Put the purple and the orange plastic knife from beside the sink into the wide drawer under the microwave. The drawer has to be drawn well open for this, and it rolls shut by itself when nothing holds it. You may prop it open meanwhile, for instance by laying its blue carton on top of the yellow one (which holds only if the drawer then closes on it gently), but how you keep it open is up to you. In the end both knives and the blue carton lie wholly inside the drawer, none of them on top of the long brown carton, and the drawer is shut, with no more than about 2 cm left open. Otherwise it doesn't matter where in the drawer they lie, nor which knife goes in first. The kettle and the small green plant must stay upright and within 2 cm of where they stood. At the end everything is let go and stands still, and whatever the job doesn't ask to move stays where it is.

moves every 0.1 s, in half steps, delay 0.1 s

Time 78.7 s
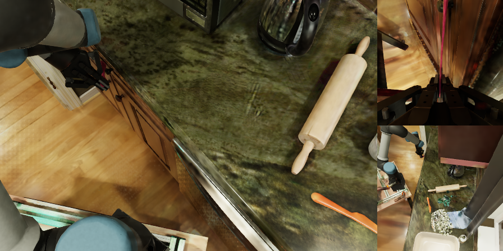C569 R445715357563573473571458556003

R474498475
R474498475
R474494475496502504497
R474492477491502507497
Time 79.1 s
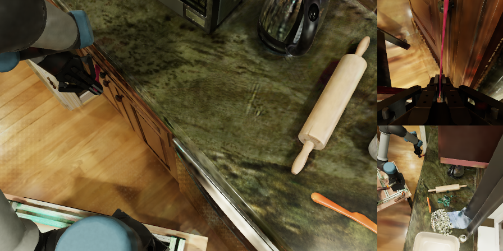C569 R441715353563573473572459556003

R472490477489504509497
R472490479489504509497
R472490479489504507497
R474490481489504507497
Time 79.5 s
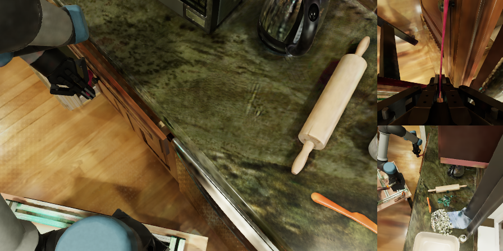C569 R436714349559574466575466557003

R472490481489504509497
R472490481489504509497
R472488481489504509497
R472488481489504509497
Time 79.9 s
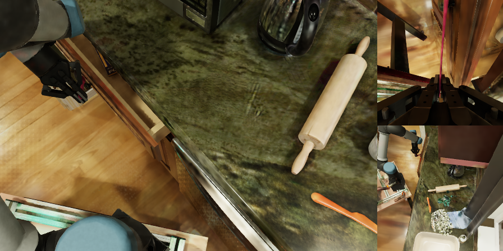C569 R431713346554574459578474557003

R472488481489504509497
R472490483489504509497
R474490483489504509497
R474490483489504509497
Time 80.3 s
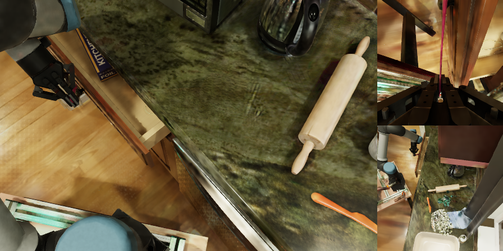C569 R427711342549573453581482556003

R474494479493502505497
R472496479
R474498479
R474498477
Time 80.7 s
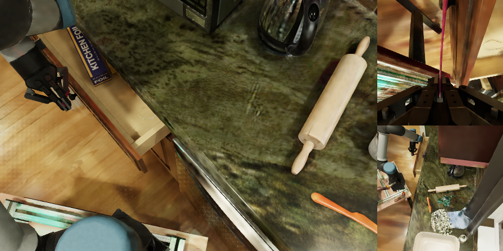C569 R422711339546573449582487556003

R476496475497498506497
R474496475493494509497
R474496475491498513497
R475496473491504511497
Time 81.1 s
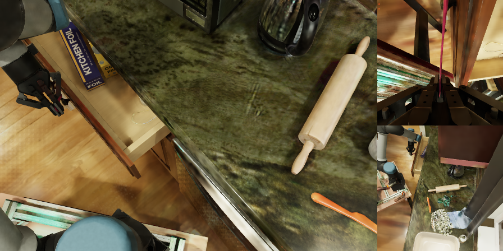C569 R418711335544573448581491557003

R475496473488502515497
R476496475486496517497
R476496475486484519497
R476496477488478517497
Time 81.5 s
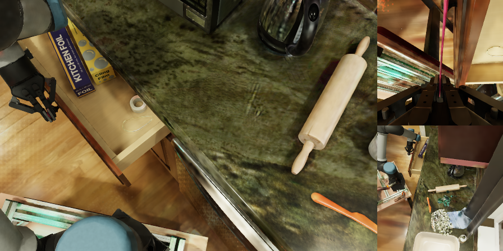C569 R413710331538572443581504558003

R480486482499478524497
R485476488511484533497
R489468493518486540497
R488470495518486540497
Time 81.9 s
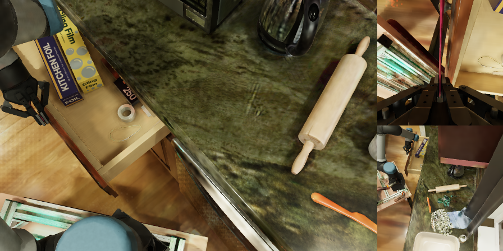C569 R410708328532579448572516568003

R492468497518488540497
R496468500520490540497
R503468506526496537497
R509472511531502533497
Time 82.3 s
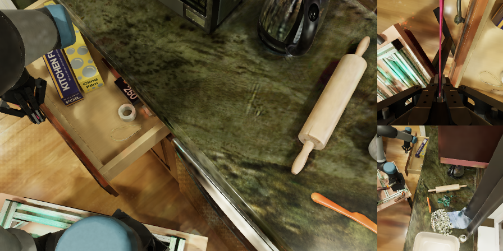C569 R409703327514590460561524575003

R509482511529550507497
R505490507522592482497
R502496500508622463497
R502498498500620458497
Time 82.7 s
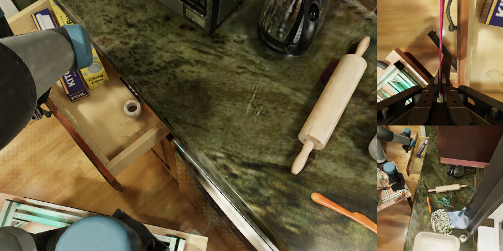C569 R409700329501596473584514552003

R508506505488584459497
R515512512480544464497
R522514518475518467497
R522514516480518464497
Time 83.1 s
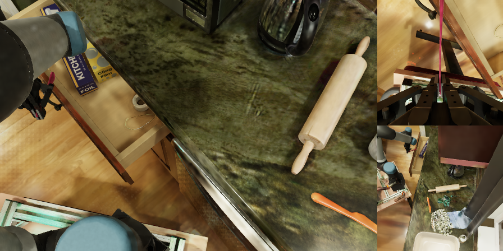C569 R411701330511592463599491507003

R524510519490518461497
R524506519496516459497
R524502521496512459497
R522500522490506461497
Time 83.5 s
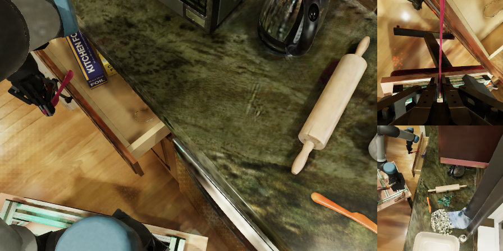C569 R416703333528584454594467498003

R512500515491502475497
R513498513486500480497
R513498511482500484497
R511498513481500486497
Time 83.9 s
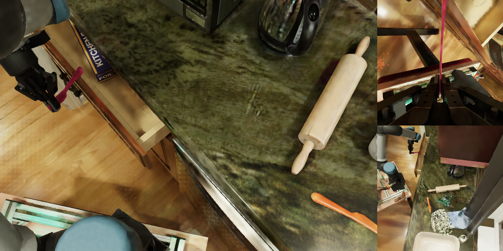C569 R419703336541574447587451499003

R513494511481506486497
R515488512480510482497
R519484514473512485497
R516482516471510493497
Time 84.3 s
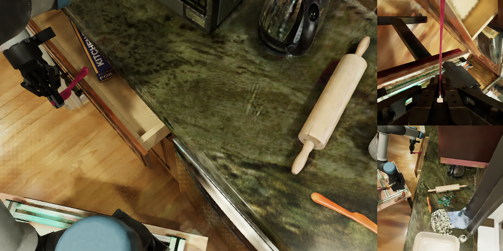C569 R421702338546561436582443504003

R515484512470498495497
R513488507473486491497
R512492505477476490497
R510492505477474492497
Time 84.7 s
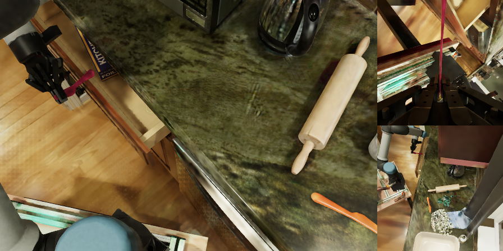C569 R424699339550546427579440517003

R508492505477474492497
R508492505477474492497
R507492507477474490497
R505492509477474492497
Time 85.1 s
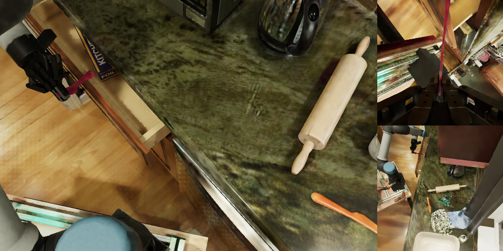C569 R426697340565532431571440538003

R501496506485484494497
R500500502494494499497
hold
hold
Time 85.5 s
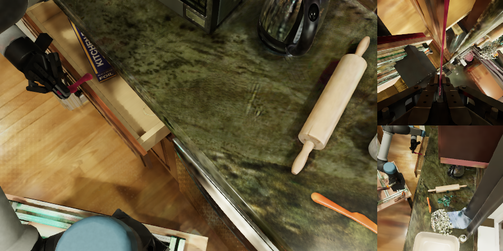C569 R426697341571524434565442549003

hold
hold
R497498490501498508497
R496498479500496516497
R497498472502496522497
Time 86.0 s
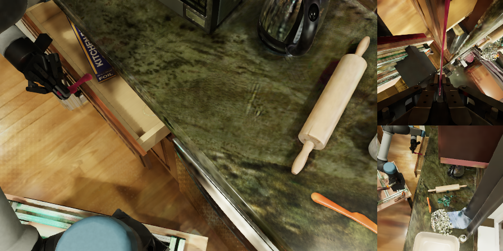C569 R426697340571527435566443549004

R497498472502496522496
R497498472501496524496
R497498472501496524497
R497500472501496524497
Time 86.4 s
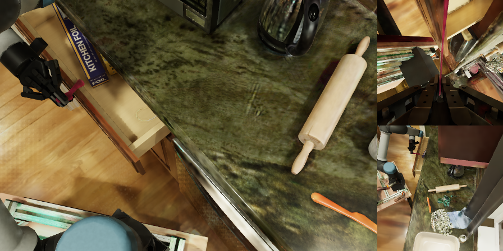C569 R426697335568537437572453551003

R497502470502496522497
R501504472499496524497
R507504475499494526497
R514504479499492528497
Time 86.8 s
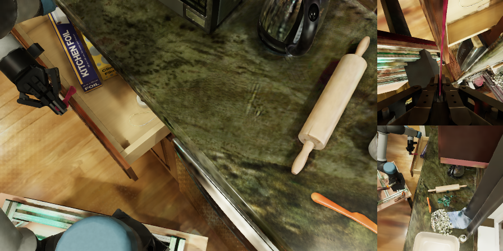C569 R425698331563548439577465552003

R520504482499490528497
R522506484499488528497
R522508486497488528497
R522512486497488528497
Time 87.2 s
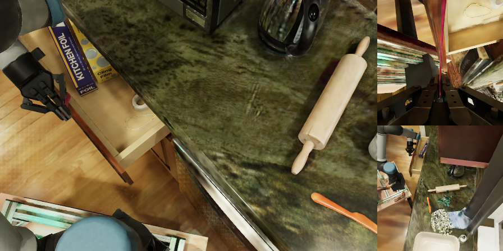C569 R429699327557560443578481559003

R522512486497490528497
R521514488499490528497
R519514488499490528497
R521516492497488526497
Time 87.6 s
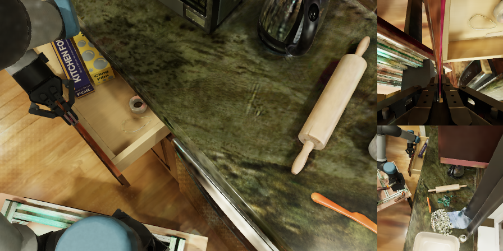C569 R432702325550567446577494564003

R523514496498488522497
R522516502498486520497
R522514504498488518497
R514510503497492512497
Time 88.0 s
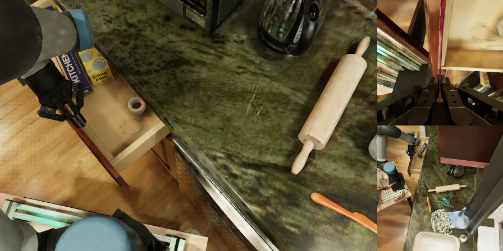C569 R436705325545573449571506570003

R514508501497492512497
R514510501499492512497
R514510503499492512497
R512510503499494510497
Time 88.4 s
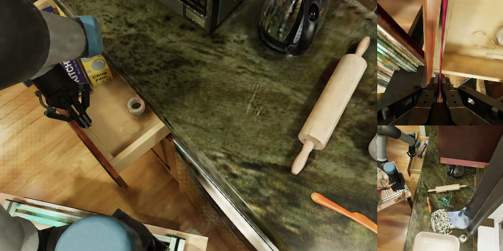C569 R438707326541576450566512574003

R512508503499492510497
R512510501499492510497
R510508501497494508497
R508508501497496508497
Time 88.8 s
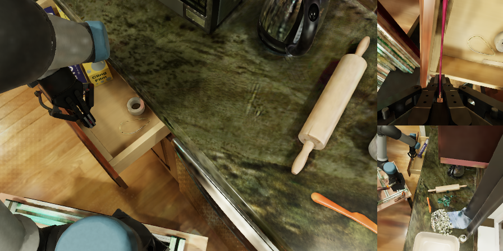C569 R440709327539578452562517577003

R508508501497496508497
R508508501499496508497
R506506501499496506497
R506506499500496504497
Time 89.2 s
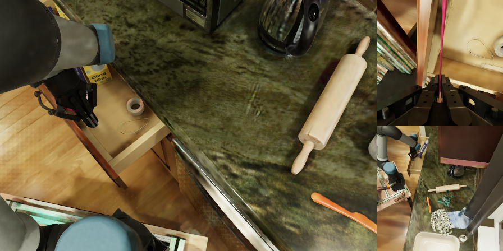C569 R441710327537580452558520579003

R506506499500496504497
R506506499
R504504498498498504497
R504504498
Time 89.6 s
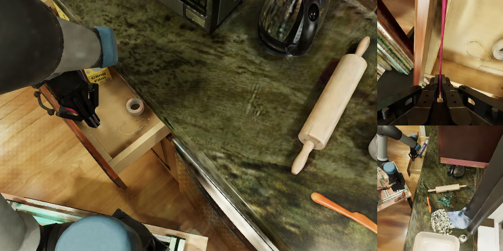C569 R442711328536581453556522580003

R504504498498498504497
R504506500500498504497
R504506500
R504506500500498504497
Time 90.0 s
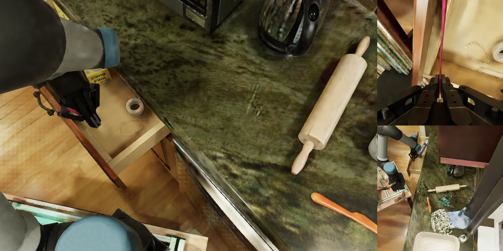C569 R442712328535581453555523580003

R504504498
R504504498498496504497
R504504498
R506506499498498504497
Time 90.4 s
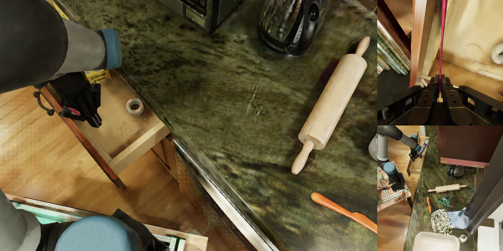C569 R443712328534582453553525581003

R504504498
R504504496
R502502496
hold
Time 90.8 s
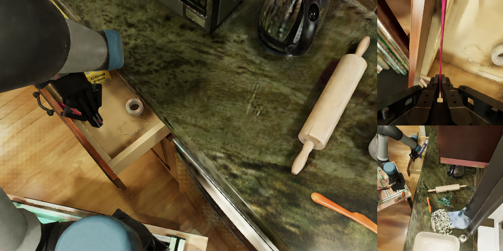C569 R443713328533582453552526581003

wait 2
R510496505509510493497
R517490514519522488497
R522494518520532478497
R522502520515532471497
R522510518494510481497
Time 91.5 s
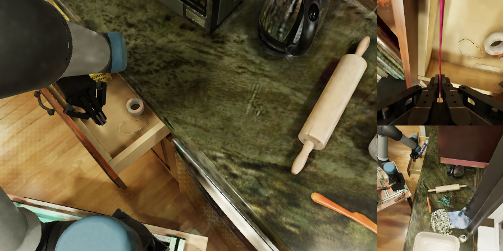C569 R446712330534583456564514575003

R520510518478488496497
R516512518469476507497
R516512518473478509497
R511512513487490507497
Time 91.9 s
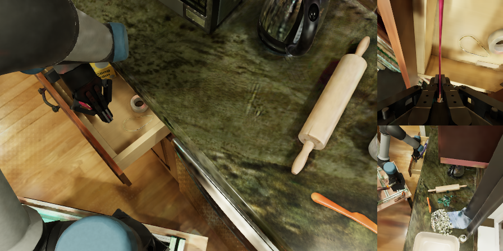C569 R450715333540575448561521576003

R507512509502498502497
R502520504512500505497
R502528500511494513497
R500530498510490519497
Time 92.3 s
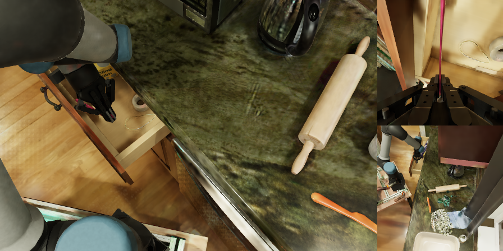C569 R451718334539577449557524579003

R500530498510490517497
R500528498510492517497
R500530498510492517497
R500530498510490519497
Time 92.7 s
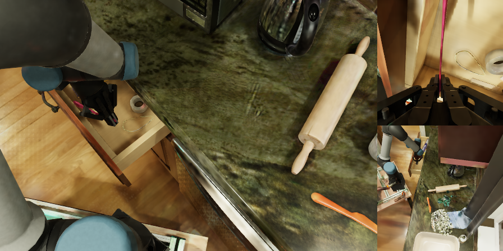C569 R451724333532584456550525583003

R500530498510490519497
R500520498505494513497
R500518496505496511497
R500518498505494511497
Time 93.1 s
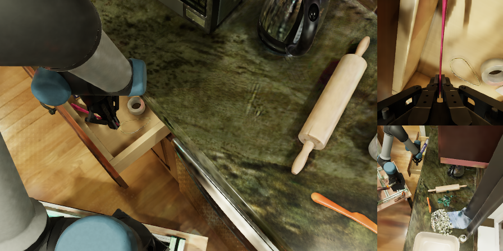C569 R451729333526589462543525587003

R500520498507494511497
R500518498505494511497
R500518496505494511497
R500518498505494511497
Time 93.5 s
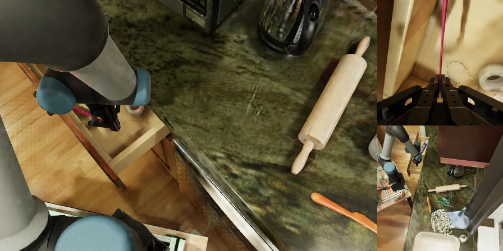C569 R451732333521592466538524589003

R500516498505496509497
R500514498503496506497
R500512496503496506497
R500512496503496506497
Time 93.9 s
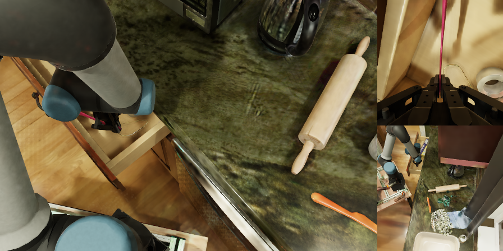C569 R451735333517594470534523591003

R500510496503498506497
R500510498501498506497
R498508498501498506497
R498506498
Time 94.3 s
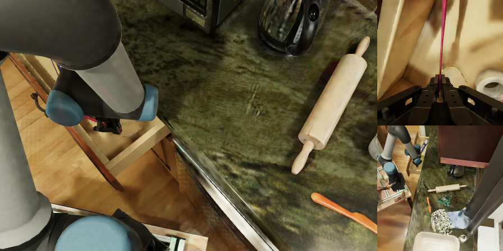C569 R451736332514595472531523592003

R500506498502498502497
R500506498502498502497
R500506498
R500506498502498504497
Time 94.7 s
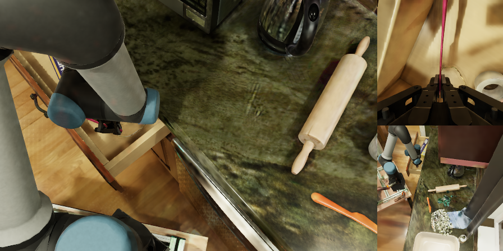C569 R451738332513595473530523593003

R500506498
R500506498502498504497
R500506498
R500506498502498504497
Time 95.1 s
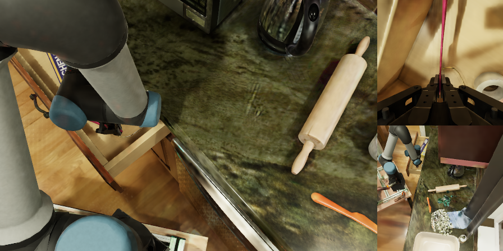C569 R451738332511596474528522593003

R500506498
R498506498502498504497
R498506498502498504497
R500504498
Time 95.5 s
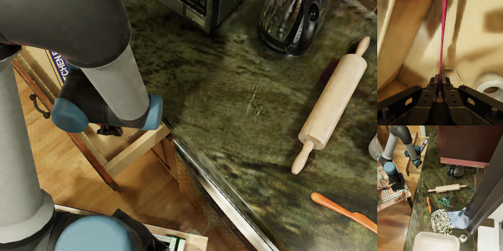C569 R451740332509596475527522594003

hold
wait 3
R500504500
R500506500496500498497
R500508500
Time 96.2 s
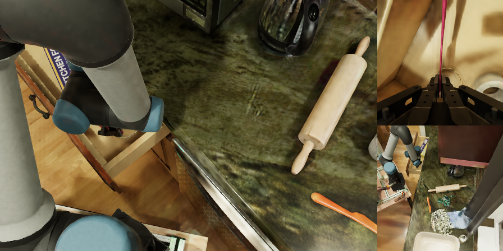C569 R451740332508596475526522594003

R500504502498500496528
R500502502500500498528
R500500502500500498528
R500500502500500500516
